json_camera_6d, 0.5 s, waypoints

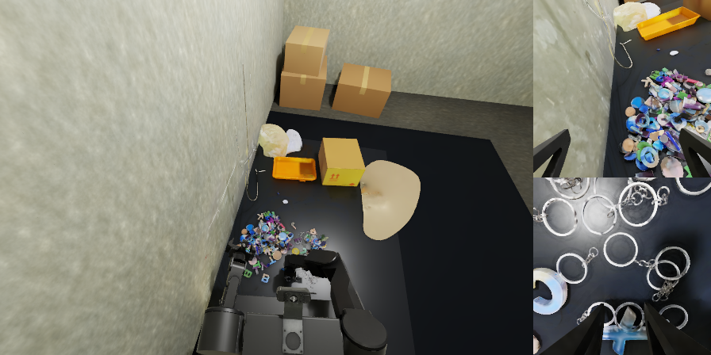R 146 561 1411, 12 58 81, -11 81 -57, 37. L -130 346 1242, 5 -47 88, 94 32 12, 99. Camera 1472, 0 -62 -79
{"right": {"position": [0.146, 0.561, 1.411], "rotation": [0.987, 0.024, -0.161, -0.112, 0.814, -0.570], "gripper": 0.037}, "left": {"position": [-0.130, 0.346, 1.242], "rotation": [0.336, -0.821, -0.462, 0.940, 0.319, 0.116], "gripper": 0.099}}

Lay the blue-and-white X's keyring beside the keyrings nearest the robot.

{"right": {"position": [0.141, 0.564, 1.410], "rotation": [0.988, 0.018, -0.152, -0.103, 0.809, -0.579], "gripper": 0.038}, "left": {"position": [-0.130, 0.346, 1.242], "rotation": [0.336, -0.821, -0.462, 0.940, 0.319, 0.116], "gripper": 0.099}}
